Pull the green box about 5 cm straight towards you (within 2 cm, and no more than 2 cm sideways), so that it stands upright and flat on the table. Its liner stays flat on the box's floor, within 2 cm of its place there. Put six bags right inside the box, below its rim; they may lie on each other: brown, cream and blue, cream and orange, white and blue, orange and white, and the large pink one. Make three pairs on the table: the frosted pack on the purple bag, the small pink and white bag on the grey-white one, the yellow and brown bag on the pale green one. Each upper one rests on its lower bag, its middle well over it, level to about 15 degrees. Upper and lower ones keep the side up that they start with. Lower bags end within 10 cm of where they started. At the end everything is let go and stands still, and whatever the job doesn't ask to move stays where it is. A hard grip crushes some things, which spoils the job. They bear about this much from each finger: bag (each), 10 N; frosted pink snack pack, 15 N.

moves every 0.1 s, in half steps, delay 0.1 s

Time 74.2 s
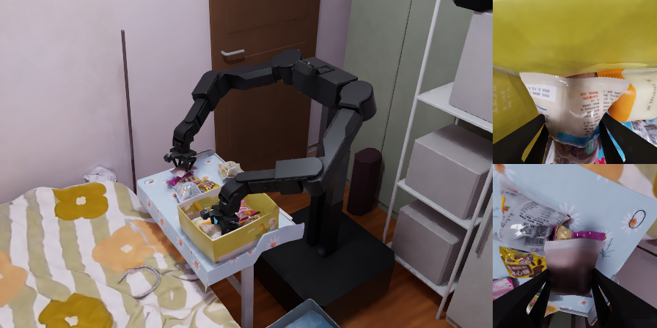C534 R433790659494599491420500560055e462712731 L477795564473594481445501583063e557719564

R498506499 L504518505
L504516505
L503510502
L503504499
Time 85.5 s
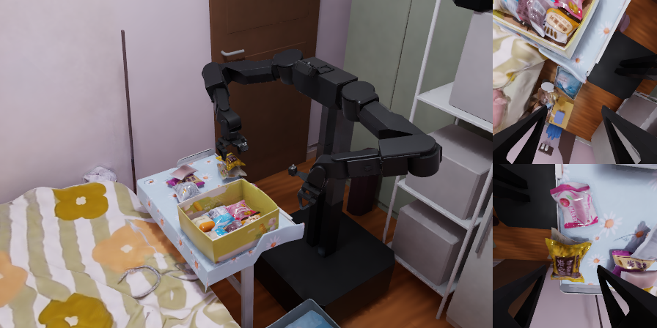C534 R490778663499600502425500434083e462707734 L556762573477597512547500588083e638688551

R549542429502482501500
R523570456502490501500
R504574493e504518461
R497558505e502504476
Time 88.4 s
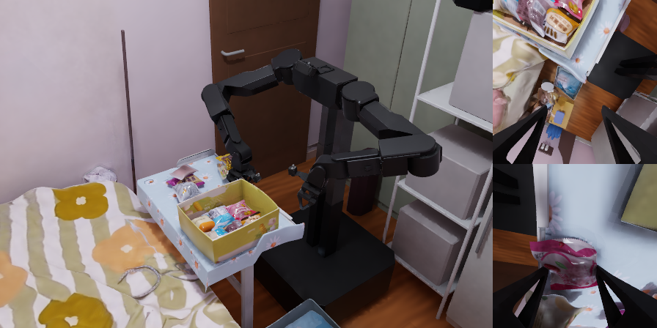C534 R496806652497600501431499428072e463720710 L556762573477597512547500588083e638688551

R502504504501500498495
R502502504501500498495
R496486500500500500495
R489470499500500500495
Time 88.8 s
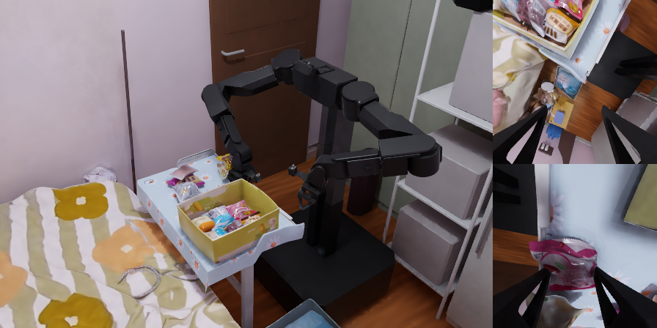C534 R496807652497600502431499428064e463719710 L556762573477597512547500588083e638688551

R491440495
R489416491
R493418489495500502500
R499430490495500502500
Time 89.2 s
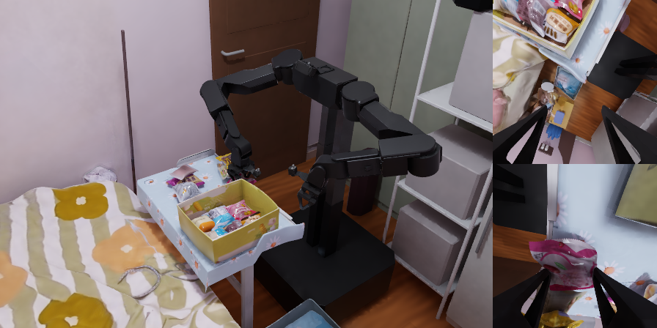C534 R495796653497600504431501428062e462715711 L556762573477597512547500588083e638688551

R504458493
R499474493494498499500
R496484495
R496484495
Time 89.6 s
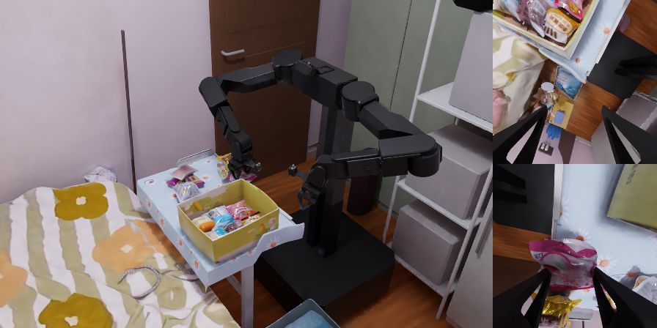C534 R496793653497600504431501427062e461712712 L556762573477597512547500588083e638688551

R496484495
R497484494
R496488495
R499494497
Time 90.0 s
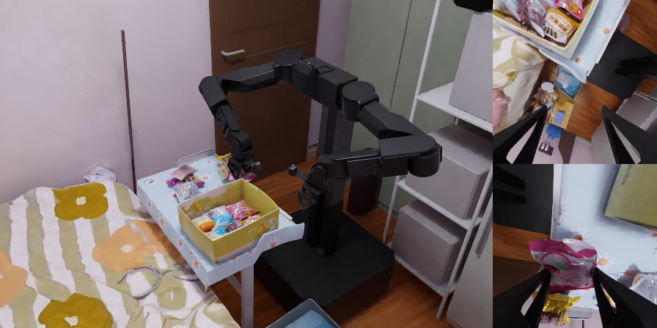C534 R496792652497600502431500428062e461711713 L556762573477597512547500588083e638688551

hold
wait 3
R481486494
R463472488
R416466473
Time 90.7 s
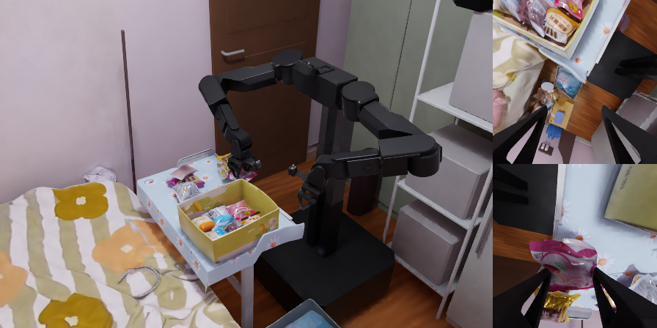C534 R495788652499600502433501426062e461708713 L556762573477597512547500588083e638688551

R383474468500506504500
R355488464502510505500
R348500460502510505500
R345506458503512506500
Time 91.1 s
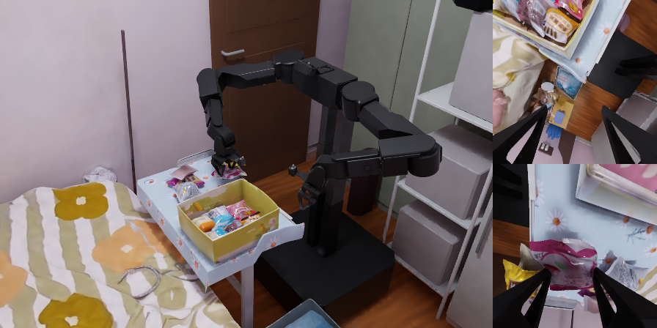C534 R473784646501600502433502426062e460701710 L556762573477597512547500588083e638688551

R350506452502508508500
R354502454501508507500
R357502460502512505500
R392514471503512506500
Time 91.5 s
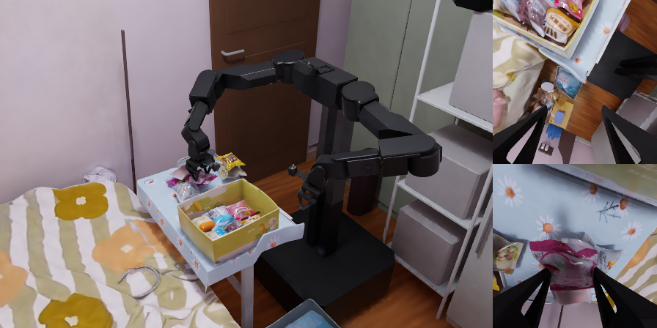C534 R448785638500600502434501425062e461700700 L556762573477597512547500588083e638688551

R429526480502510505500
R468536496e512530470
R487538502503506502500e507532483
R504536505
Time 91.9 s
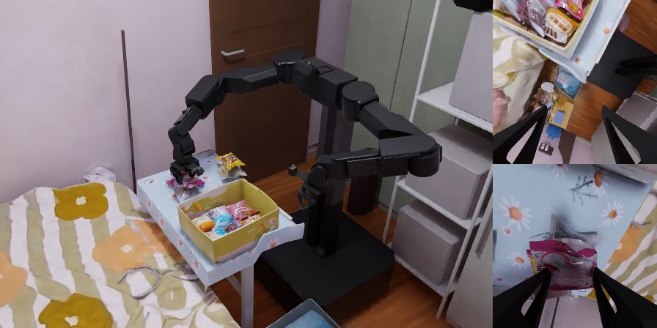C534 R438788636497600501431498428062e463701692 L556762573477597512547500588083e638688551

R504522500
R501510498
R498510499
R500510500
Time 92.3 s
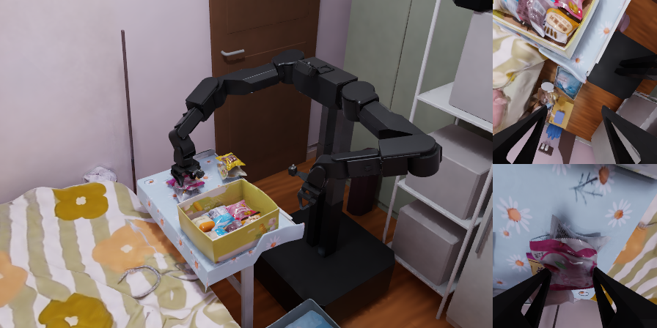C534 R439790636498600501431499428062e464703692 L556762573477597512547500588083e638688551

R500510500
R502508501
R502508501
R501506503
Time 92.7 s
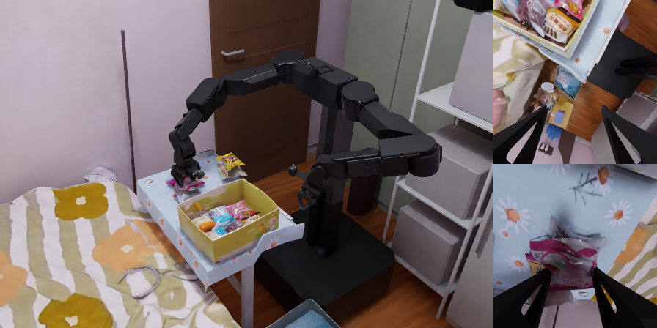C534 R439790636497600502431500428062e464703691 L556762573477597512547500588083e638688551

R501504503
hold
hold
hold
R500500500500500500530
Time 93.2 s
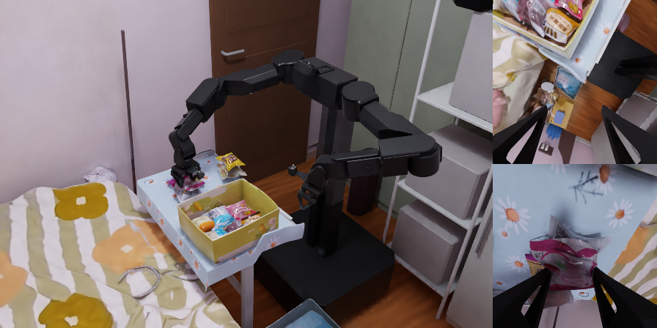C534 R439791636497600502431500428062e464704691 L556762573477597512547500588083e638688551

R500500500500500500530
R494480499500500500518
R489460496
R488434500
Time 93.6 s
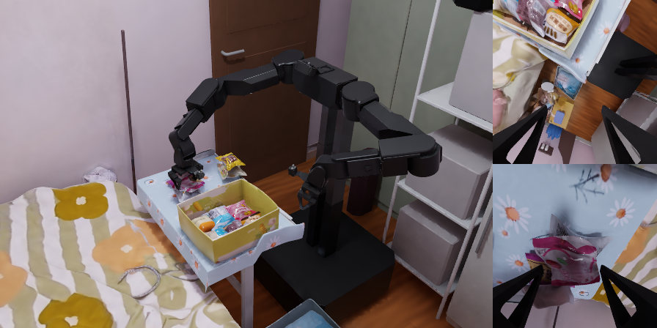C534 R440790636499600504431502427091e463702692 L556762573477597512547500588083e638688551

R485410505496504502500
R493422553493510501500
R498448605492518498500
R504468638493522496500
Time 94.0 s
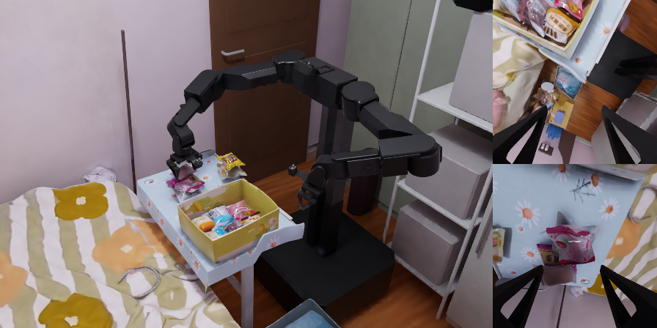C534 R438776644498600501425499434091e461696705 L556762573477597512547500588083e638688551

R512472633493520496500
R524474624492516493500
R519472624492518493500
R515468628491522495500
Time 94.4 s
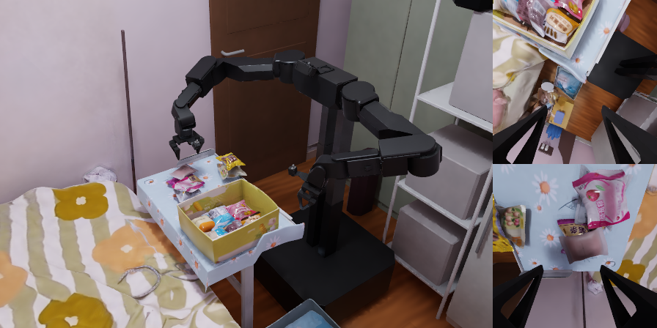C534 R439773671502600497414500448091e461693735 L556762573477597512547500588083e638688551

R510466628492522498500e542490641
R512468617492520498500e548492626
R515472603490520494500
R516484578494514494500
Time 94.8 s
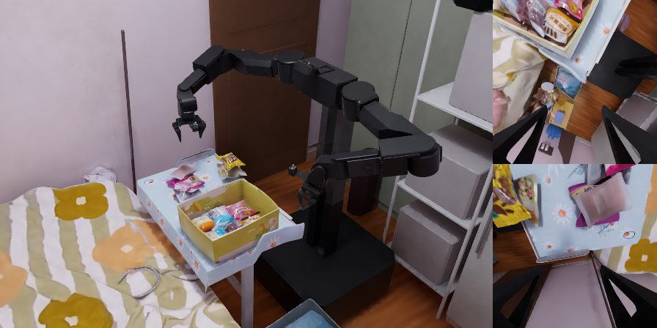C534 R440768696503600492407500463091e468690758 L556762573477597512547500588083e638688551

R509484553494510499500
R509490521
R510494503
R508496498
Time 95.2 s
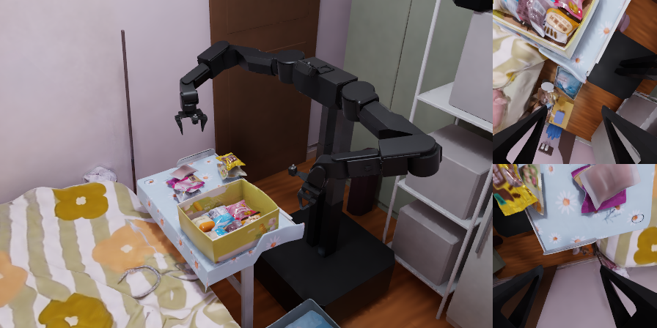C534 R440767703503599490405500468091e473689766 L556762573477597512547500588083e638688551

R505494498
R505494498
R504494500
R502496501
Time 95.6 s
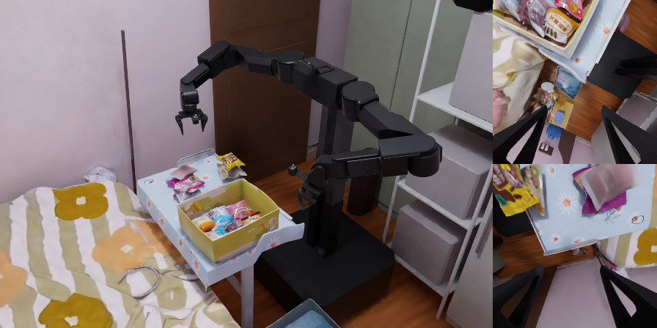C534 R441766702503599490406500467091e473689766 L556762573477597512547500588083e638688551

hold
hold
hold
hold
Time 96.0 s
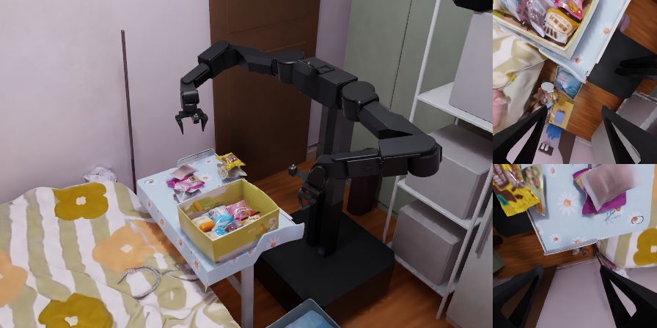C534 R441766703503599490405500467091e473689767 L556762573477597512547500588083e638688551

hold
hold
hold
hold
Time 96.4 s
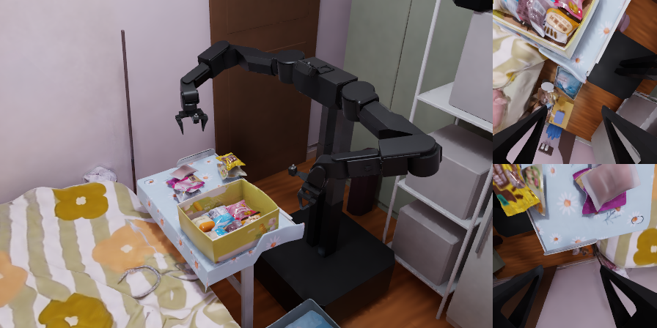C534 R441766703503599490405500467091e473689767 L556762573477597512547500588083e638688551

hold
hold
hold
hold
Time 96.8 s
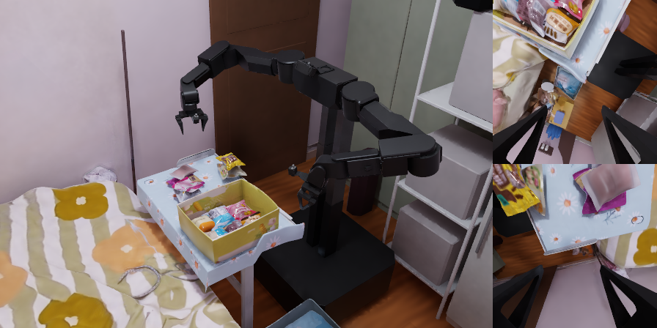C534 R441766703503599490405500467091e473689767 L556762573477597512547500588083e638688551

done
